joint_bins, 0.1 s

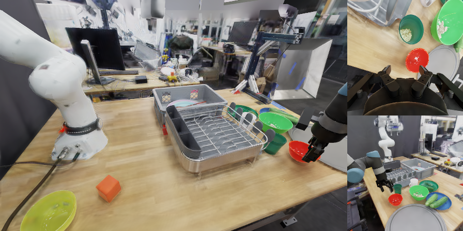R joints -195 -82 142 -161 -101 -46, 407 -23 101, 13 -23 -96, 48 -84 27, 85. Camera 196 577 500, 80 -24 -55, -28 -96 1

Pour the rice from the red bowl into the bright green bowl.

128 128 128 128 128 128 254
